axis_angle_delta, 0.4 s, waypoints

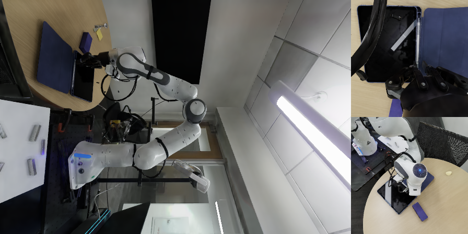R 482 -18 10, -18 0 -98, 3 100 0, 24. Camera 147 731 499, 7 -100 3, 1 3 100

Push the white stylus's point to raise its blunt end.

position: -8.5 1.4 0.5; rotation: 0.13 0.99 0.01 21.7; gripper: 2.4
